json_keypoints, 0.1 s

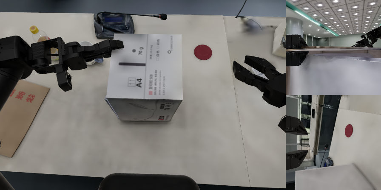R 451 -301 307, 80 39 -46, -44 90 0, 40. L 501 88 327, 26 -97 1, 1 -1 -100, 4. Camera 149 -10 848, 33 4 -94, 2 -100 -3
{"right": {"points": [354.8, -347.2, 362.8, 463.6, -327.9, 307.3, 437.5, -274.0, 307.1]}, "left": {"points": [470.3, 203.9, 326.1, 501.4, 87.9, 315.0, 501.0, 88.0, 339.3]}}

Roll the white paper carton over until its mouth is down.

{"right": {"points": [354.7, -347.4, 362.7, 463.7, -328.1, 307.4, 437.4, -274.0, 307.2]}, "left": {"points": [467.4, 200.9, 326.8, 496.6, 84.3, 320.1, 496.3, 84.8, 340.2]}}
